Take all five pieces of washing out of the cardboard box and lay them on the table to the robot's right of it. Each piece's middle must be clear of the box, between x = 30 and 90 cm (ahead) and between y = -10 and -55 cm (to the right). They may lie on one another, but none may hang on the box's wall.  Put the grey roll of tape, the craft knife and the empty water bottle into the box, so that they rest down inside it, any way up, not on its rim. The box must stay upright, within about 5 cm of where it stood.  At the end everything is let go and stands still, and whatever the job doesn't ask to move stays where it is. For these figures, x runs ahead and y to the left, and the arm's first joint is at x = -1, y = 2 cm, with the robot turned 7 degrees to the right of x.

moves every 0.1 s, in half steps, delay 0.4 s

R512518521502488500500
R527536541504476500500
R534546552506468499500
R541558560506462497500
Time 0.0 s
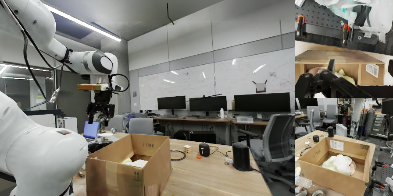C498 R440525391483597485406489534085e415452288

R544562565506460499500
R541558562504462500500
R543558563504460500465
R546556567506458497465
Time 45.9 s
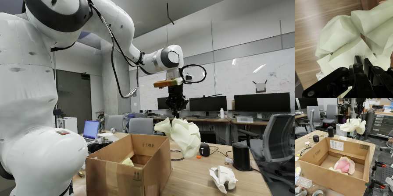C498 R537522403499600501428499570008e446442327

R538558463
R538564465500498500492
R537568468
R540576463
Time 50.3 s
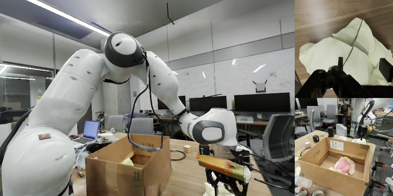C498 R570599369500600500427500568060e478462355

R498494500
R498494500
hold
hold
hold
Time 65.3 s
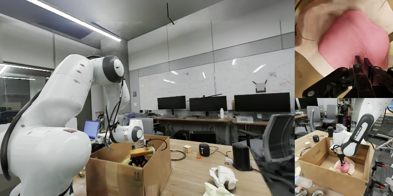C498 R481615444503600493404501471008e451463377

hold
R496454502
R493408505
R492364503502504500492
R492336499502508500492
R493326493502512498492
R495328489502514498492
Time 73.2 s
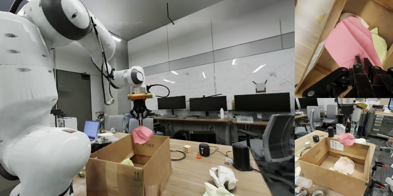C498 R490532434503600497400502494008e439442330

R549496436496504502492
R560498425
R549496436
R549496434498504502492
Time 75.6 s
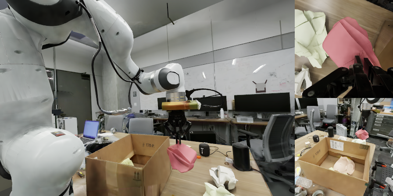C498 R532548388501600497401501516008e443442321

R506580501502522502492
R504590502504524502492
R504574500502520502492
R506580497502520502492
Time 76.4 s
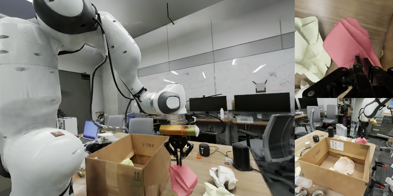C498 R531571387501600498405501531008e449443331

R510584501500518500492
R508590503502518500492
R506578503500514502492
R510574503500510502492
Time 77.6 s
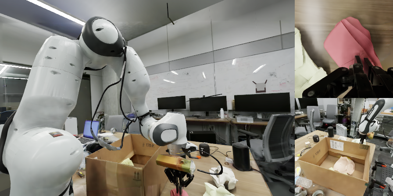C498 R529602387500600500412500547008e461451351

R519524506
R519522506500500500540
R517518506500500500540
R517514506502500500540
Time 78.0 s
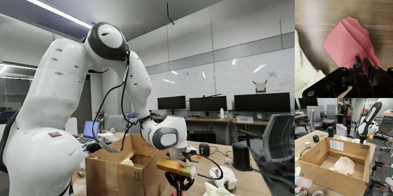C498 R529605387500600500412500547008e463453353

R515512506502500502538
R515510504502500502530
R515510504500500502522
R515510504500500502514
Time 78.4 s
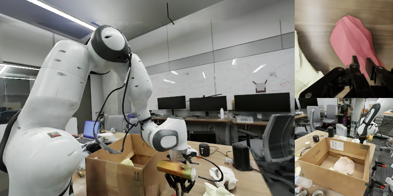C498 R530607387501600499412501547021e464454355

R512508503500500502505
R508508503
R502504502
hold
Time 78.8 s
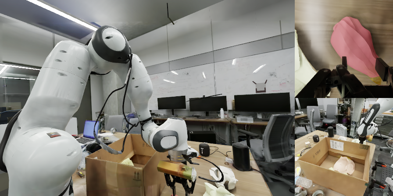C498 R531608388501600500411501546052e465454355

R496498500
R494496499
R496496498
R496496498
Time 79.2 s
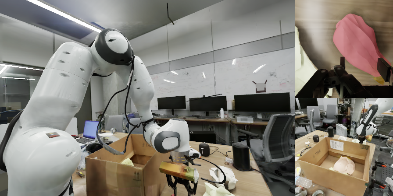C498 R532609388501600500411501546055e466455357

R498496498
R498496498
R498496500
R498494500
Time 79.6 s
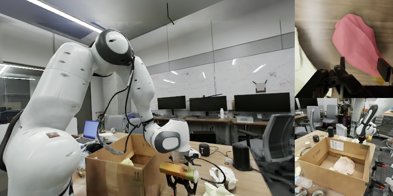C498 R532609388500600500411500546055e466455357

R498446500
R498398502
R489356513502500502500
R477332527505500506500
R461330543507500509500
R452336552507498511500
R443352561505498511500
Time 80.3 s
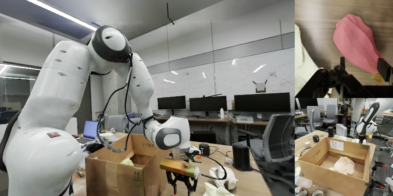C498 R533604388499600500411499546055e464453353

R438366570503498512500
R438398572501498510500
R442426571499500506500
R443448567498500504500
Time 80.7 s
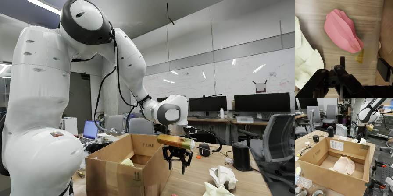C498 R528579395493600505410492544055e453445339

R458470551
R456482555
R451488562
R442490571
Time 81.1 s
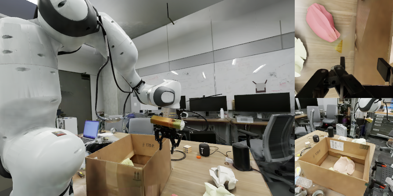C498 R519562406487599507410485540055e447443332

R451494562
R449502562496504500500
R449510564
R444516571
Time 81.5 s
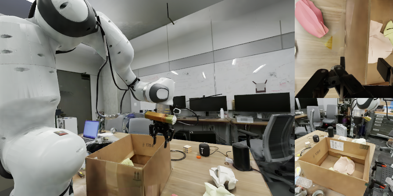C498 R512558414486599507409484539055e445442331

R455520562
R455528566
R458536571498504498500
R453542580
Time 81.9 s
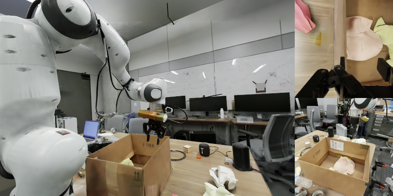C498 R503557422485599507409483539055e444442333

R464540571
R462546571500504496500
R462550573500506496500
R457554579500506496500
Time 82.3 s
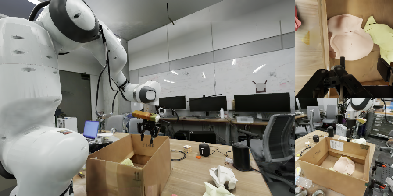C498 R494558430484598506409482538055e444443336

R464548569500506496500
R464554571500504498500
R462560573500504502500
R459566577
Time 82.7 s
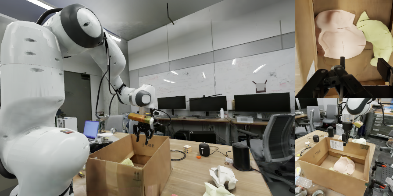C498 R487562438483598506409482537055e444444342

R467560566502504502500
R466566568
R464570569502504502500
R462574571502504504500
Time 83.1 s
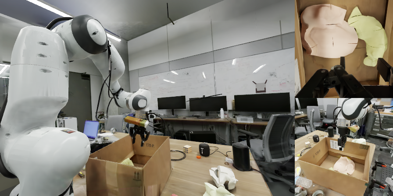C498 R479568446482598506409481537055e445446348

R467568562
R474568557
R480562551502502500500
R481558546
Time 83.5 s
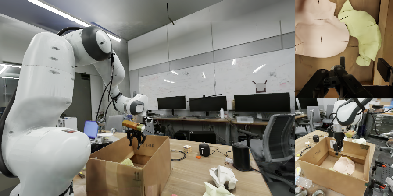C498 R473574454479598508409478536055e446448356

R484552540502502500500
R488548536
R491542531
R493540529504500498500
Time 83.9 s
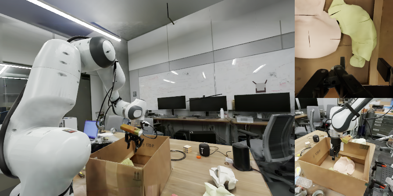C498 R468581460477597508410476536055e447452363

R493538527
R491536525
R493536523502500498500
R494534521
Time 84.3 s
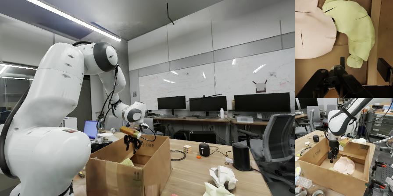C498 R466585463476597508411474536055e447454366

R498530518
R500528516
R500524514
R500524514
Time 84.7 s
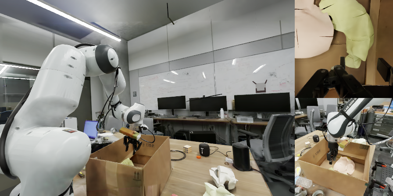C498 R464587465475596509410473536055e448455368

R499520510
R501516508
R502508504
hold
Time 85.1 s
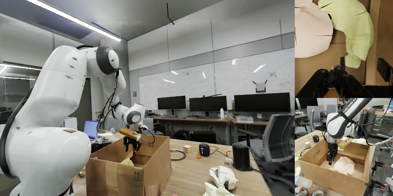C498 R464588466475596509410474535055e448456369

R502496500
R502494498
R502496496
R500496496
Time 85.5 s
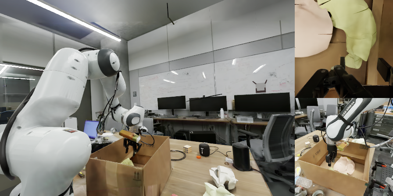C498 R464591468476597510410474535055e448458371

R500496496
R498496496
R498496496
R498496496
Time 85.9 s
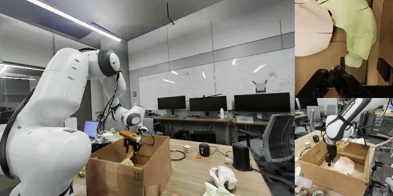C498 R464591468476597510410474535055e448458372

R498496496
R500496496
R499496494
R499498494
R490524497500502502500
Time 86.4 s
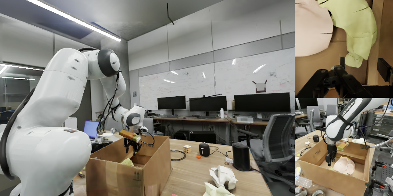C498 R464591468476597510410474536055e448458372

R482544498498504502500
R480556500
R483564506
R487562512
R489558513
R491548513
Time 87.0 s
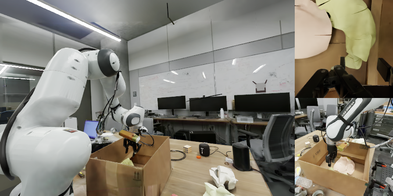C498 R463592467475596509411474537055e448458372

R494542515
R496536517
R496534517
R498528516
